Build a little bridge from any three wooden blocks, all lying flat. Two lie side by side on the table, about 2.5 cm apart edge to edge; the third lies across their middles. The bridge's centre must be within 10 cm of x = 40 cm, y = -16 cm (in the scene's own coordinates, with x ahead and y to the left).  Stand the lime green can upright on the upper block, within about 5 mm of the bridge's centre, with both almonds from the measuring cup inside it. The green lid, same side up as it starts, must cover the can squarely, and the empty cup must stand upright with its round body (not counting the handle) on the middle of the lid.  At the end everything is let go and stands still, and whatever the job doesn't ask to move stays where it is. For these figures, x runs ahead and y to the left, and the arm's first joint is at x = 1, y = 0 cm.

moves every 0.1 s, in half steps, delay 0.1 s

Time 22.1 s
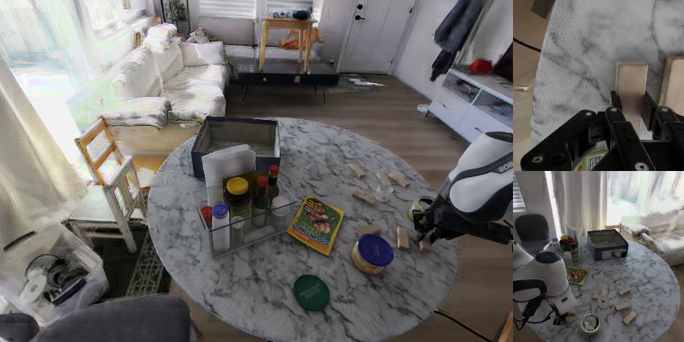C539 R630646356501600500407501536024e637490287

R495518497
R493518498
R493512498
R492508500
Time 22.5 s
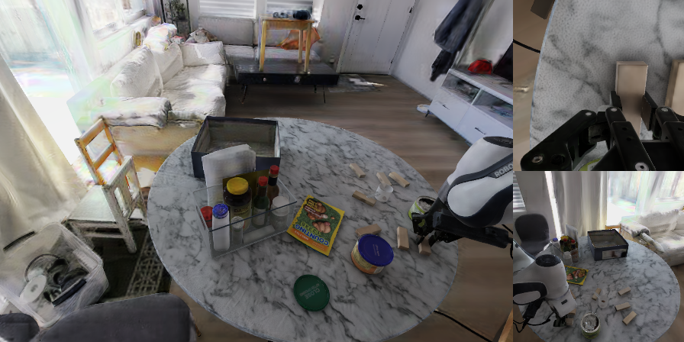C539 R630649356501600500407501536024e637492289

R492504500
R492500500
R492500500
R492500500
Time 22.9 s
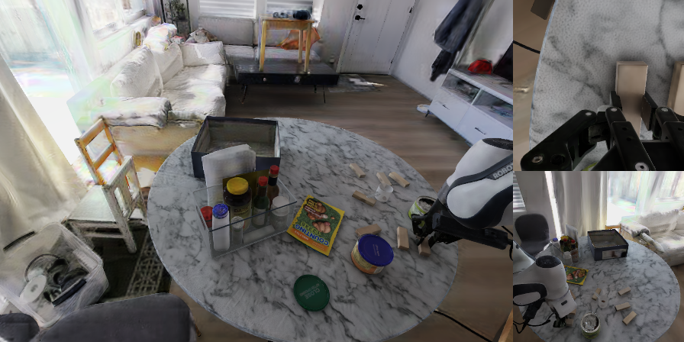C539 R630649356501600500407501536024e636492289

R492500502
R494500502
hold
hold
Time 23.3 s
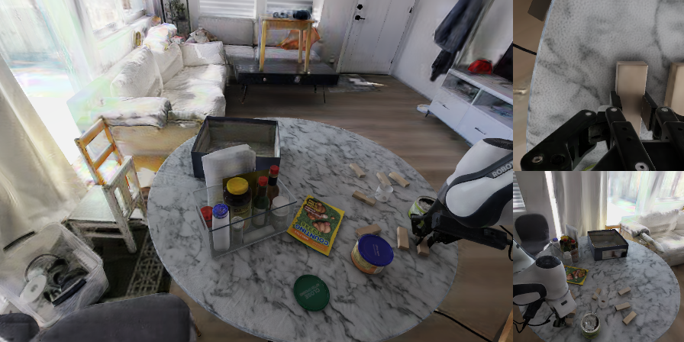C539 R629649356500600500407500537024e637492290

hold
hold
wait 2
R500502500500500500514
R500500500500500500513
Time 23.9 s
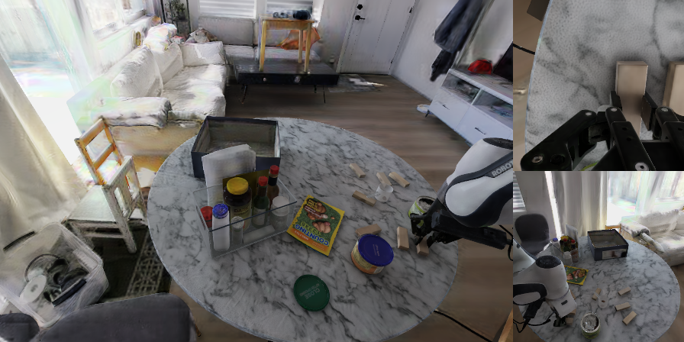C539 R629649356500600500407500537024e637492290

R500500500500500500513
R500500500500500500505
hold
hold
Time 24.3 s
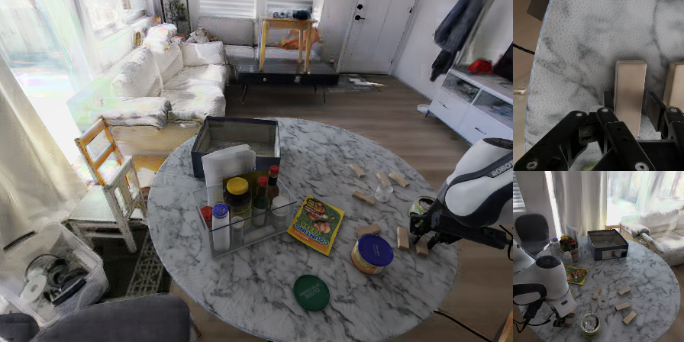C539 R629649356500600500407499537037e637492289

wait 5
R500490500
R500480500
R500450500
R501420498
R506390513498496499500
R512370526498490499500
R524376562499478498511
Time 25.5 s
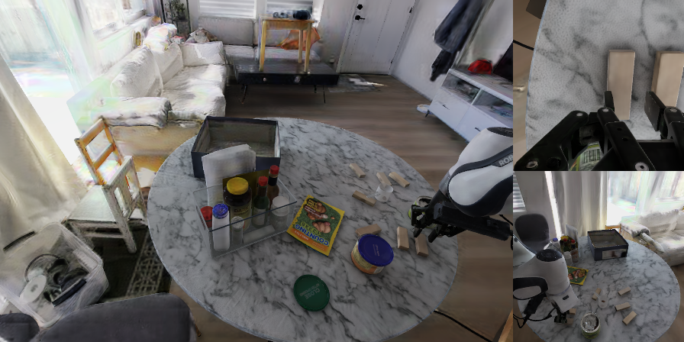C539 R628641359499600501407499536037e638489285

R537390591499468496511
R548416621497460497508
R555436644496454495500
R555468659496452495500
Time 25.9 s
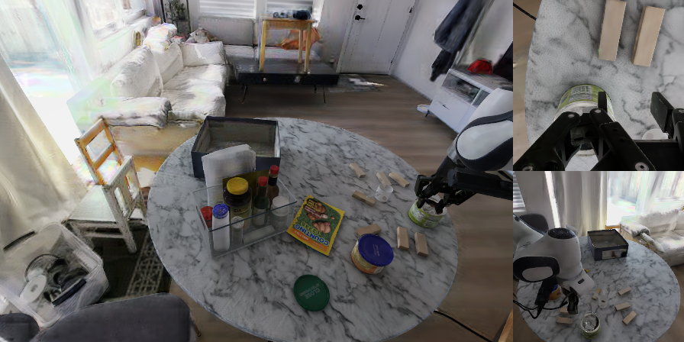C539 R631625373497600502402497521048e640487281

R555496667496450493500
R551536668494448493500
R549564669493446492500
R547584670493446492500
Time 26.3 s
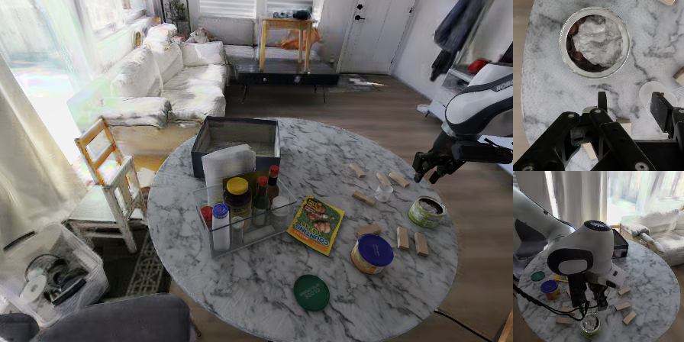C539 R637621396497600503400497495048e642495293

R545594670494446493500
R540590653496454493500
R540582636496460493500
R531562599496470493500
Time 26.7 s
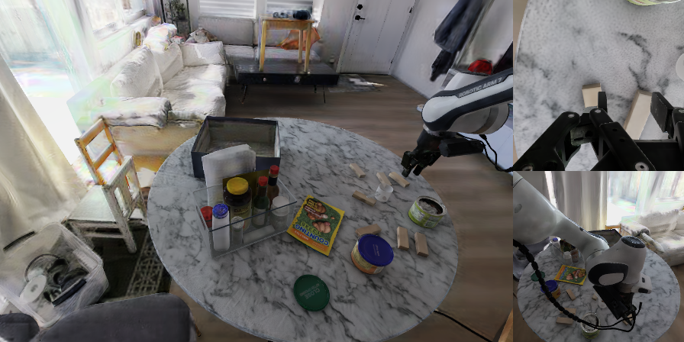C539 R643634418497600501405498470048e644512311

R523542570496480493500
R514520542498488492500
R511504524498492492500
R509494510498496492500
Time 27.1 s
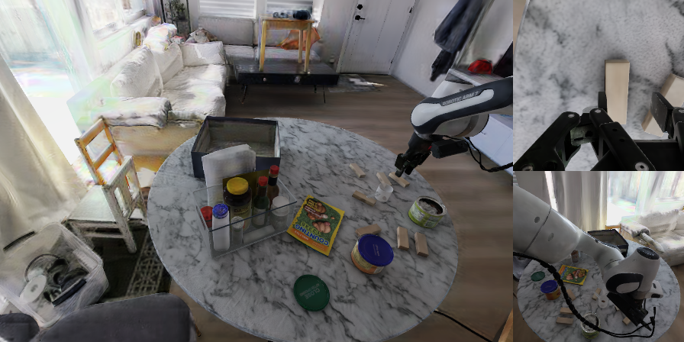C539 R645642428497600501408498461048e646525319

R511490503496496493500
R512492499496498493500
R512494499496498493500
R510496499498500494500
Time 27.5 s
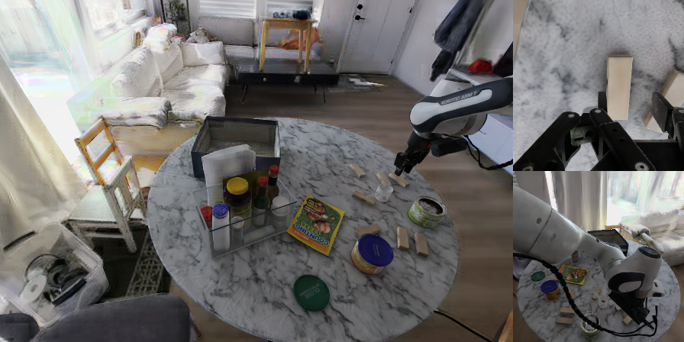C539 R645641429498600501408498460048e646526320

R506500500
hold
hold
hold
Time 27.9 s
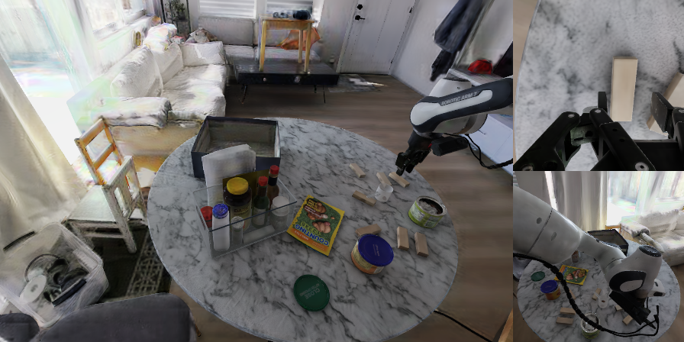C539 R646641429500600500409500459048e646526320

hold
hold
hold
hold
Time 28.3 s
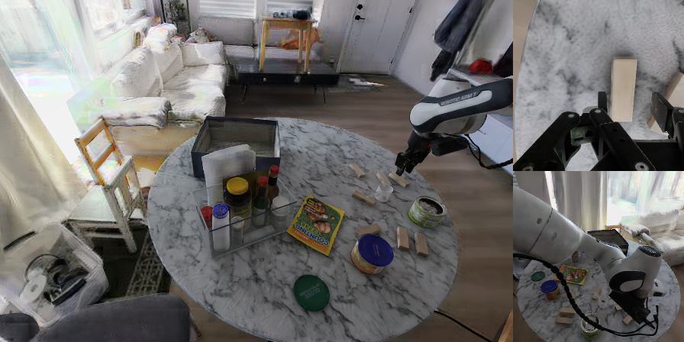C539 R646641429500600500408500460048e646526320

R500504500
R500508500
R500522500
R499534502
R499542504
R498546509
R500538513
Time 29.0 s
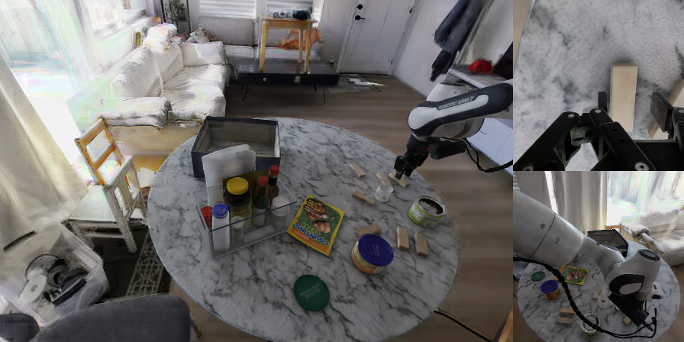C539 R646645428500600498408499460048e646528321

R500530515
R500518515
R500508513
R500504513
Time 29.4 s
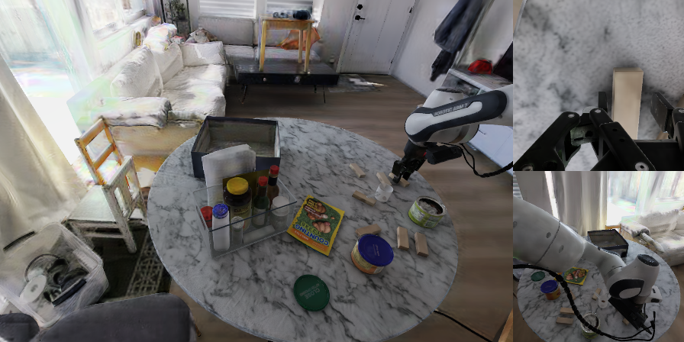C539 R646650428500600498408499460048e646531322

R499502511
R499502511
R498502509
R498504507504498499460
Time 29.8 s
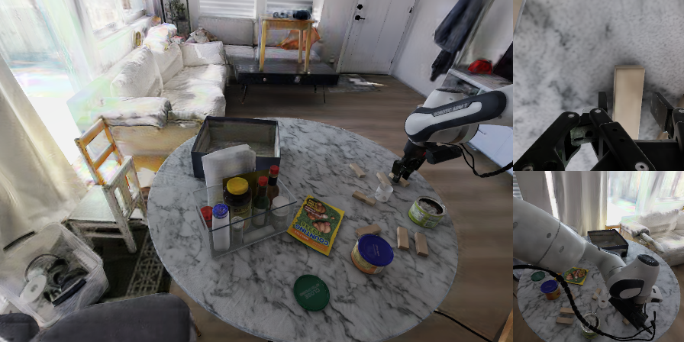C539 R646650429500600499408499460048e646531322

R499502504502498499460
R498502501500500500460
R500500500500500500466
R500500500500500500475
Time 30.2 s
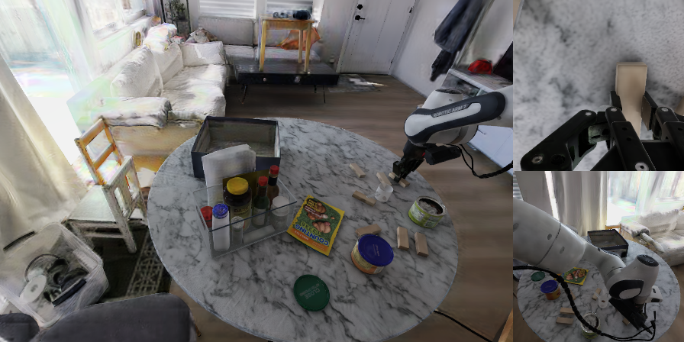C539 R646650430500600500408500460024e646532322

R500500500500500500476
R500500500500500500476
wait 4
R500492500
R500482500
R499460496
R497436490500498500490
R490412465498490501490
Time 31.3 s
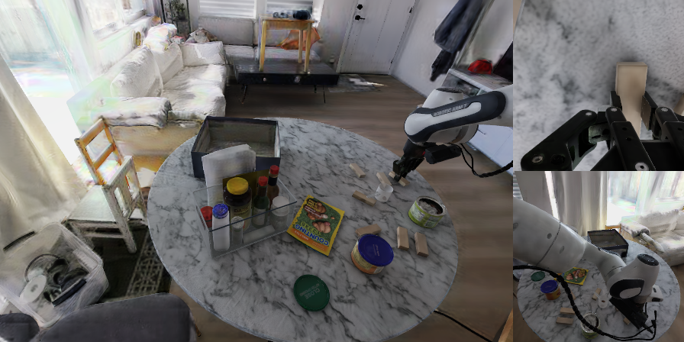C539 R646649431500600501408500460024e646531322

R483396436496484499490
R471394388494472500490
R463396350494464500490
R458402321494458500490
